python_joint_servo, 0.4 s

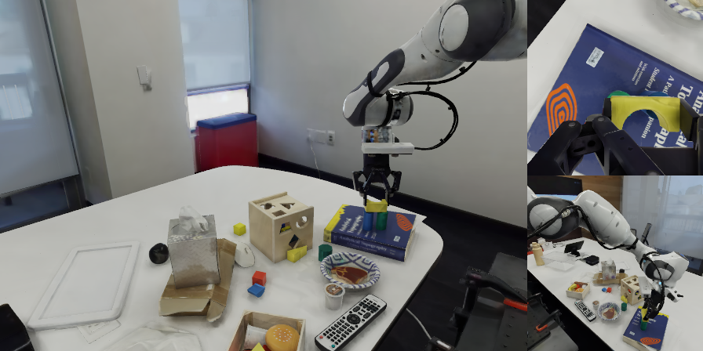R joints -39 61 -2 -70 6 113 9, 511 -409 130, -20 27 -94, 81 59 0, 60. Camera 154 534 599, 60 -71 -36, -77 -64 -2
arm.servo_j([-0.684, 1.072, -0.030, -1.223, 0.105, 1.969, 0.163])
arm.gripper.move(0.060)

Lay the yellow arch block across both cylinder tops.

arm.servo_j([-0.684, 1.072, -0.030, -1.223, 0.105, 1.964, 0.163])
arm.gripper.move(0.027)
